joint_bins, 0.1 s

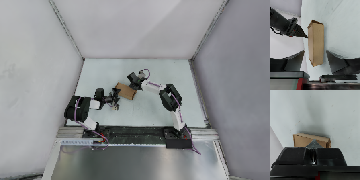R joints 44 121 90 -26 18 69, 386 44 68, 59 15 -79, -36 -83 -42, 0. L joints -7 91 20 34 54 103, 307 149 63, 36 -86 -36, -43 19 -88, 88. Camera -179 2 985, 50 2 -87, 1 -100 -1

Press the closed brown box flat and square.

127 128 128 128 128 128 0 128 128 128 128 128 128 255
